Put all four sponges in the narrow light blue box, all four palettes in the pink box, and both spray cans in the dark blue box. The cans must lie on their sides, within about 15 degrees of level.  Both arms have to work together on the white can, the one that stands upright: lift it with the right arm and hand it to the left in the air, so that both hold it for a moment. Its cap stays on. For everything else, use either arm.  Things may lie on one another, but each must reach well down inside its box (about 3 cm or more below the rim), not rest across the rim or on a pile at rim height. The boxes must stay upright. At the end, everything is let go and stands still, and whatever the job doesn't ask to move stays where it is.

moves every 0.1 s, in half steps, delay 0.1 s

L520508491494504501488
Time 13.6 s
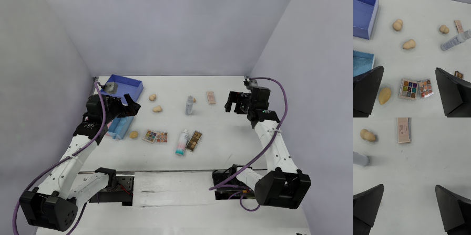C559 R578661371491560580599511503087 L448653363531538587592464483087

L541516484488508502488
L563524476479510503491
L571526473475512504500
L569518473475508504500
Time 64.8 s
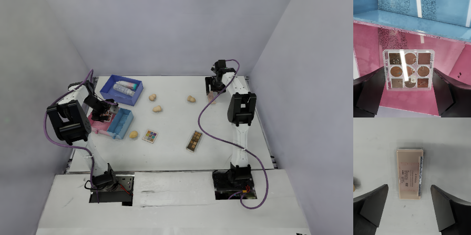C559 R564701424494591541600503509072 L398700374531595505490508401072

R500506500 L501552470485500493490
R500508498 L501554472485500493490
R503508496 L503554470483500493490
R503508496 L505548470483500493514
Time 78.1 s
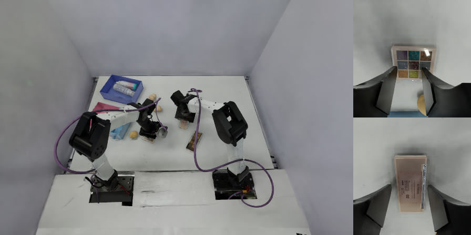C559 R517709376510591540596501474061 L467708347534594492463505407032

L500502500500500500477
hold
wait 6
L498478498500500500540
L498454498498500500540
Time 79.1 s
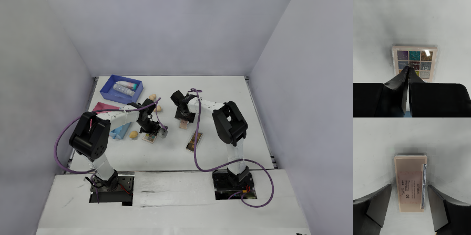C559 R517709376510591540596501474061 L467708348534594492463505407004

L495454491496500501540
L492458489495500503540
L487474480493500505540
L487486480493500505531
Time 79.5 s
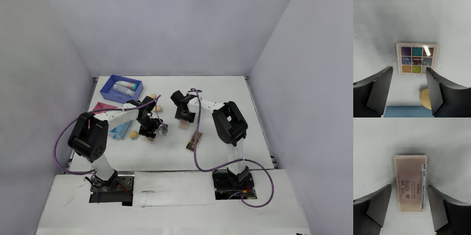C559 R517709376510591540596501474061 L467704348534594492463505407066

L492488489495500503510
L495486495
L496486497
L498486498
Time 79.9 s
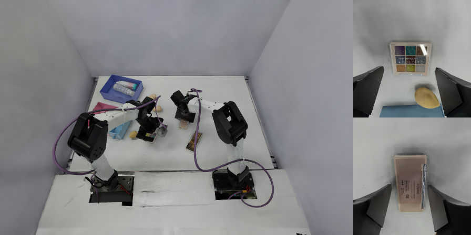C559 R517709376510591540596501474061 L466704346532594489463502407086

L498488500
L498492500
L498494500
hold
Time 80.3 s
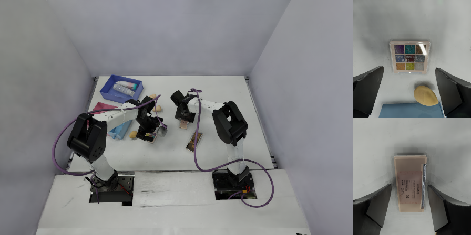C559 R517709376510591540596501474061 L466702346532594489463502407086

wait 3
L498506502
L498512500
L498516500
L496522497
L495528495
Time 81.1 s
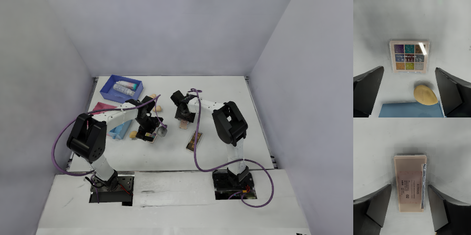C559 R517709376510591540596501474061 L466702346532594489463502407086

L493530493
L491536491
L493536493
L493536493
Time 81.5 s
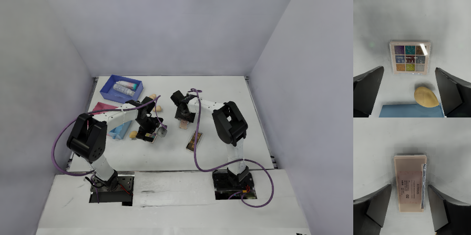C559 R517709376510591540596501474061 L466703346533594490463503407086

L493538493
L493542493
L493544491
L493546491
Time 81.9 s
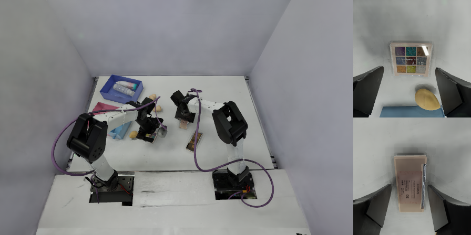C559 R517709376510591540596501474061 L467705346533594491463504407086

L492550489495502503500
L492552489493502505500
L492552489493500505500
L491552491493500503500
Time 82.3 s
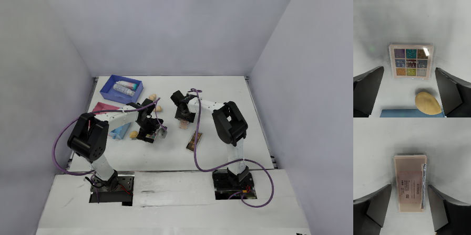C559 R517709376510591540596501474061 L467707346534594491463505407086

L491550491495500503500
L490550488493500503500
L492550489493502503500
L492548489493502505500
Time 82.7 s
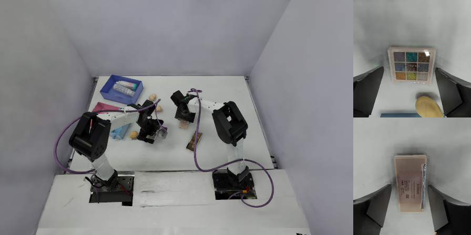C559 R517709376510591540596501474061 L467710347534594492463505407086

L492544487493502505500
L492538485493502503500
L500500500500500500500
hold
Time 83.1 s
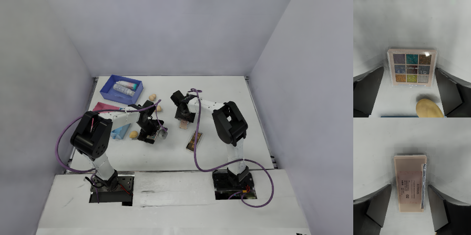C559 R517709376510591540596501474061 L467711347533594491463504407086

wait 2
L500502502500500500460
L500502502500500500460
L500502502500500500460
L500502500500500500460
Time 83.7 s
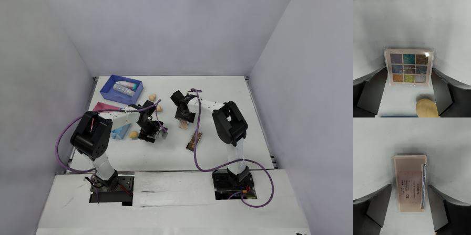C559 R517709376510591540596501474061 L467711347533594491463504407071

L500502500500500500460
L500502500500500500460
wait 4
R500474500 L500472500
R502446500 L500442500
R511408496502498500500 L489404504
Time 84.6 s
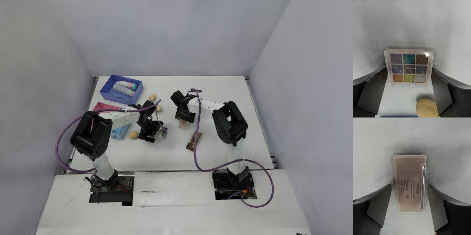C559 R518709376510592539596500474061 L467710347533594491463504407071

R517372497508496503500 L475376504500498500490
R532374493512494504500 L453386501498496502490
R546396489514490502500 L431408499493494503490
R557428485512488498500 L420432495489494504490
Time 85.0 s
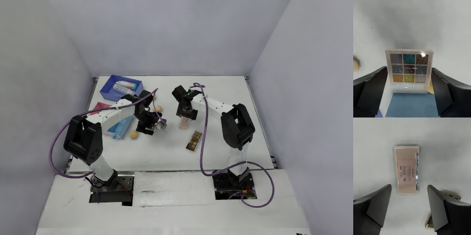C559 R519694374508590542597503475061 L466692352536593497465510407071

R553468484505490495500 L439458488487498506490
R550480490505492495500 L442456493491500505490
R545478495507492495500 L440452496491500503490
R548474492509490497500 L426444504494496501490
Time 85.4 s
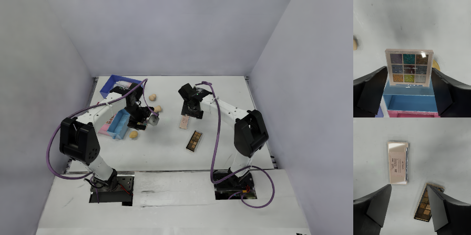C559 R526688370507589545598503479061 L456685353534594495469507405071

R536470502510492500500 L439458502494496501490
R542460503514490500500 L441466499494498501490
R549456498516488501500 L439472498492500501490
R565454488518486499500 L424474508492498501490
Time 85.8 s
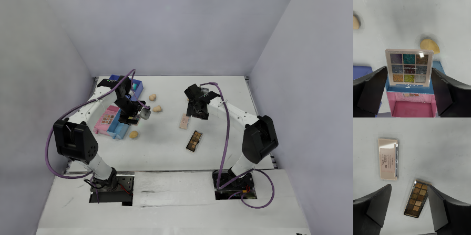C559 R532683367506588548598502483061 L447677356534594498473507404071

R569446487520486501500 L408484517492494501490
R566442491522484502500 L408502516488496502490
R564446492520482499500 L413512514486496502490
R564450490518482499500 L414512516488498500490
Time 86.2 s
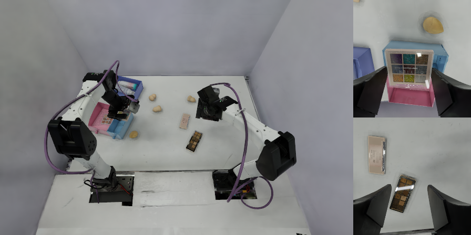C559 R543676362503584555599504487061 L433673361534594500479508403071

R563452488517480497500 L412510516490498500490
R563452486517480497500 L410510516492496501490
R563454484517480497500 L412510516490496500490
R564458480515480496500 L412516516489496502490
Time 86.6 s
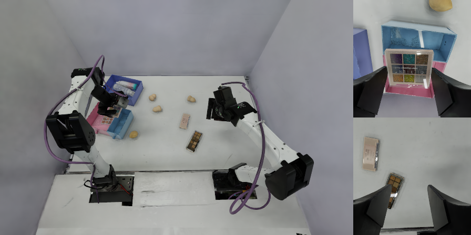C559 R554667358499578562600506494061 L419672366534594501484507402071

R564460478511480494500 L412520516489496502490
R563460476511478494500 L415536511488498500490
R563462476509476493500 L419546509488498500490
R561460473511476494500 L434562506488498500490
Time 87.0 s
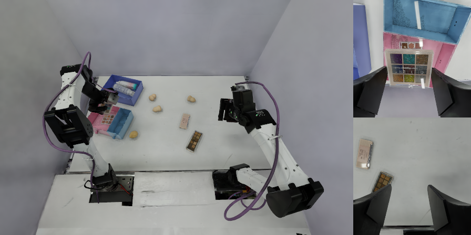C559 R565659354497573569600505498061 L406674371534594503489507401071

R559460473511474494500 L449574504490500500490
R555456474511472494500 L465576502494502501490
R552450478513472496500 L476580500494502501490
R550442480515470496500 L485582495492502499490
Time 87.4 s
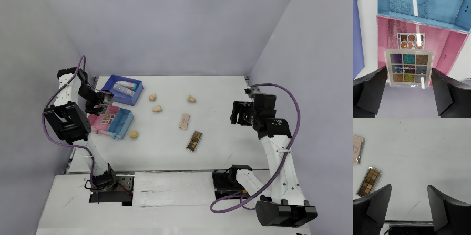C559 R577654348496570572600504502061 L399682373534594502491505401071

R548434481519468495500 L487578496494502499490
R546432481519466495500 L489574494494500499490
R537438484519464495500 L491568494494500499490
R522450491517466497500 L493556493494500499490
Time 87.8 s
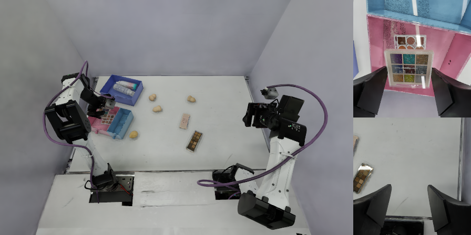C559 R589647343494566575600502506061 L398690373534594501490505401071

R513458496514468498500 L493558493494500499490
R510466500512470500500 L494558489492500499490
R510466502512476500500 L494556487492500499490
R512468502512480498500 L494554485490500498490
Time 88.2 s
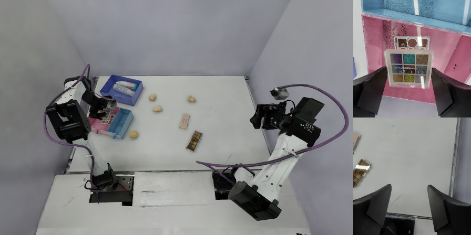C559 R593642341488563577599501514061 L398694374533594502490506401071

R505472505510480500500 L496552485492500499490
R503472505511484498500 L497550483490500498490
R505474507510486500500 L497546483490500498490
R501480508510488500500 L497544483490500498490
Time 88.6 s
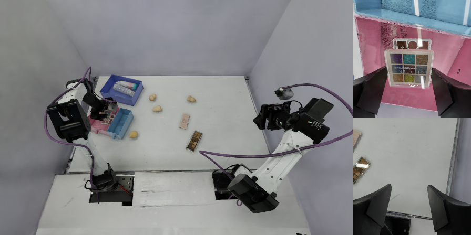C559 R595641340485562577598501519061 L397698374533594502490506401071

R500480510508490501500 L497544481490500498490
R500480512508492499500 L497548479490500498490
R502480512508492499500 L497546479490500498490
R502482514508494499500 L497540479490500498514
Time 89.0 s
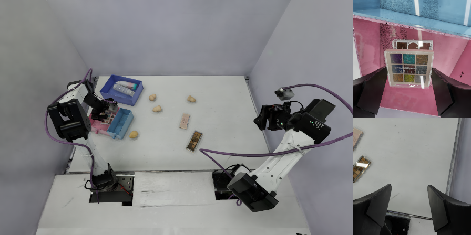C559 R595640339483561577598501521061 L397700375533594503490506401071

R502484512508494501500 L497534479490500498512
R501490508506496501500 L497530479490500498512
R501492504 L498530477488500498500
R502496502 L498530477488500498500
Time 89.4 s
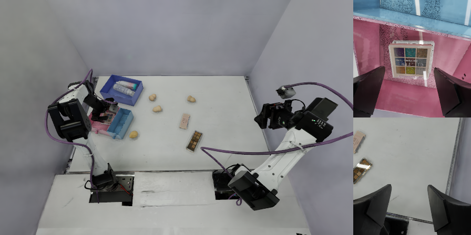C559 R595639341481559578597501523061 L397702375533594503490507401082

L497528479488500498500
L499518484492502499500
L499506492
L499506492
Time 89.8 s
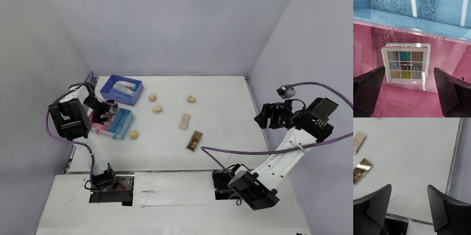C559 R595638341480558579597500524061 L397704373534594500490504401082

L499504492
L501504492
L501504492
L501504492
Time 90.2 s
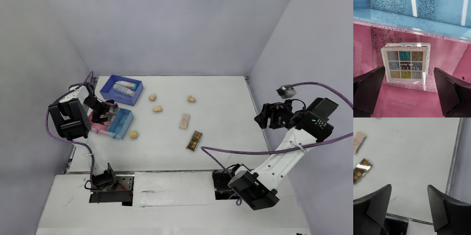C559 R595638341480558579597500524061 L397705373534594500489504401082

L501504492
L501504492
L501504492
L501504492
L501504492
L501504492
L501504492
L501504492
L501474492
L501444492
L511398492496496499500
L518356503504492499500
L545352522512484500500
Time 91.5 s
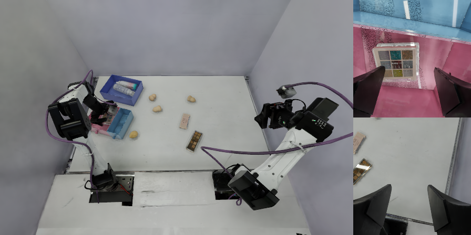C559 R595638341480558579597500524061 L397700369534594493490496401082

L575366522516476499500
L602398519516470499490
L613416526521466497490
L613438528523460496493
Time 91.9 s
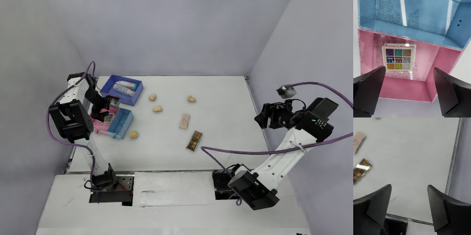C559 R595638341480558579597500524061 L405689369533594492498493400076

L608454536526456492500
L608460546530456491500
L611458552532456491500
L614454557534458489500
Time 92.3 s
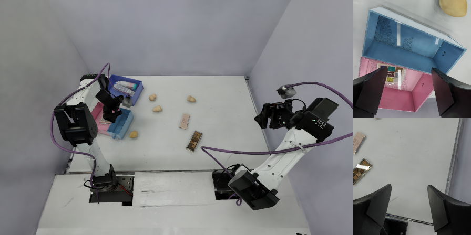C559 R595638341480558579597500524061 L419689366531595495515490402073

L616454557534458487500
L617454555534458487500
L615454555534456487500
L616450557534456487500
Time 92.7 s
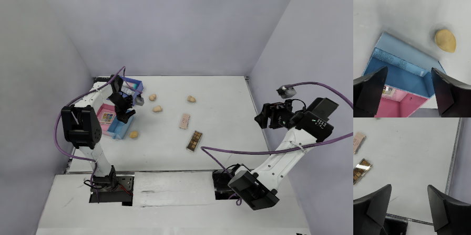C559 R595638341481558579597500524061 L434690367529596500531491405073

L614450557534456487500
L614448557534458487500
L615448555534458487500
L615448555535458485500
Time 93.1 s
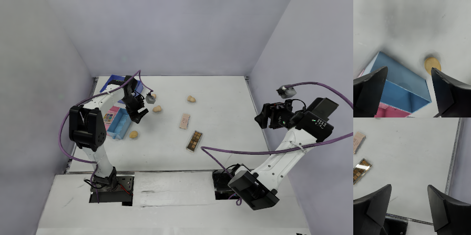C559 R595638341481558579597500524061 L449691368527596507547493412073

L617450553533458485500
L619452554533458483500
L621454554531458483500
L625456557531458483500
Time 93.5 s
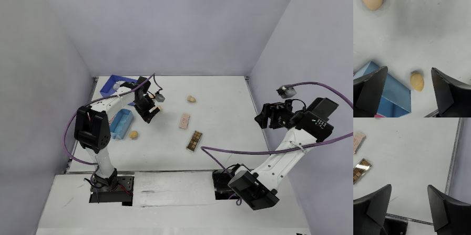C559 R595638341481558579597500524061 L462691368523596515561498421073

L628456561529458482500
L631450564531458481500
L635446565532458479500
L634446560532458477500
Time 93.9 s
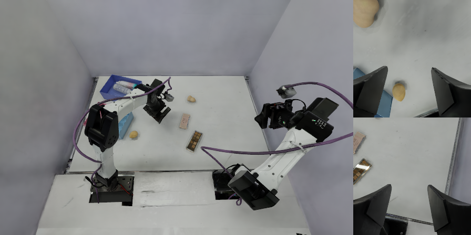C559 R595638341481558579597500524061 L475694368516597520573501432073

L637446557530458477500
L635446552530458477500
L636444550528458476500
L633446544526460478500
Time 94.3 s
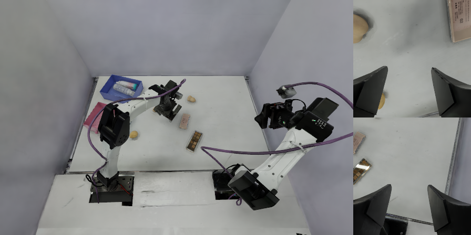C559 R595638341481558579597500524061 L490695371513596527584504446073

L631446540524460478500
L626454535522460477500
L617460529522462479500
L591458525519470481500
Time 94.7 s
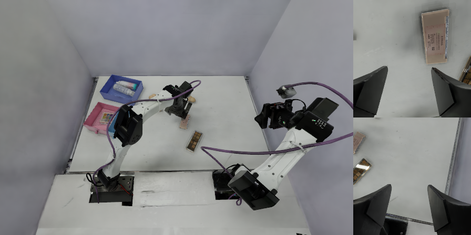C559 R595638341481558579597500524061 L506696374508594532592505461073

L571468524519478481500
L555474525519484481500
L552476527520490479500
L550474528520492479500
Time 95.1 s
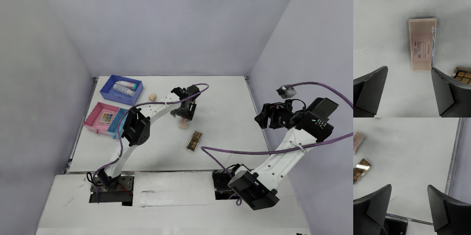C559 R595638341481558579597500524061 L511699373504594533595507470073

L550480530520496479500
L548480530520498479500
L547480532520498477500
L549472532522500477500
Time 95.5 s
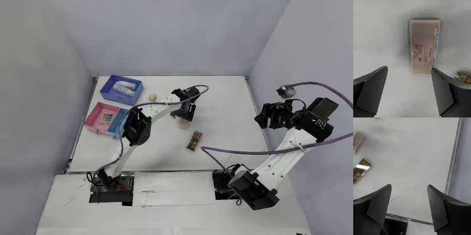C559 R595638341481558579597500524061 L511703373502595533596507472073

L551468533522500477500
L555464533522500475500
L553466535522500475500
L551468533522500477500
